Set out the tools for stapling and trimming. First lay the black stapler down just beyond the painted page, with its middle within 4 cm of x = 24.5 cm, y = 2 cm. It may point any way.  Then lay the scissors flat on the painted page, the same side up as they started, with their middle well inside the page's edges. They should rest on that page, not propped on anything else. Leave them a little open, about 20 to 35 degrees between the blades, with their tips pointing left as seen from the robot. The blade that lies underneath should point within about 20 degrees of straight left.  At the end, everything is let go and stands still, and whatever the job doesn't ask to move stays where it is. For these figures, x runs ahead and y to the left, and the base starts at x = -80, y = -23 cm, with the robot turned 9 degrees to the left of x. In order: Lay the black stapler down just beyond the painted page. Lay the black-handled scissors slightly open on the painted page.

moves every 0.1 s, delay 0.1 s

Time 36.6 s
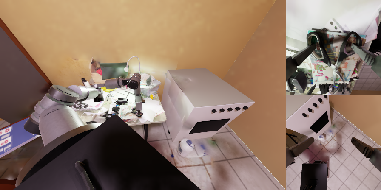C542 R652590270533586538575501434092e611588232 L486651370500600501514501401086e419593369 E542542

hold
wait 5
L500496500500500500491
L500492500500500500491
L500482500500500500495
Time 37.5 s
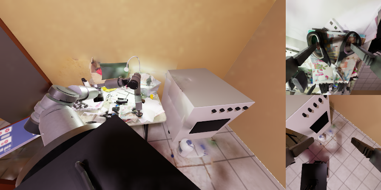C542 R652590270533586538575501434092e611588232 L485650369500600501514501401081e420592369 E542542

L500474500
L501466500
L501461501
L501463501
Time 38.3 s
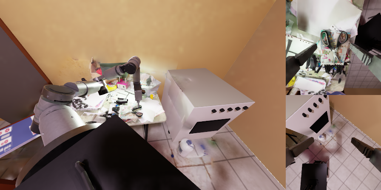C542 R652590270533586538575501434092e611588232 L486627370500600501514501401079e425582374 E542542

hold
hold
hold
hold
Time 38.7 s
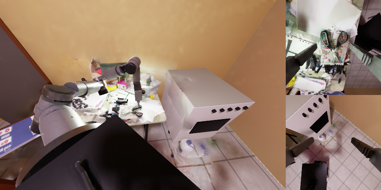C542 R652590270533586538575501434092e611588232 L486627370500600501514501401079e425582374 E542542

hold
hold
hold
hold
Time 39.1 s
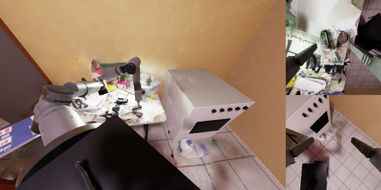C542 R652590270533586538575501434092e611588232 L486627370500600501514501401079e425582374 E542542

hold
hold
hold
hold
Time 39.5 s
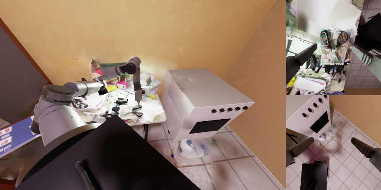C542 R652590270533586538575501434092e611588232 L486627370500600501514501401079e425582374 E542542

done
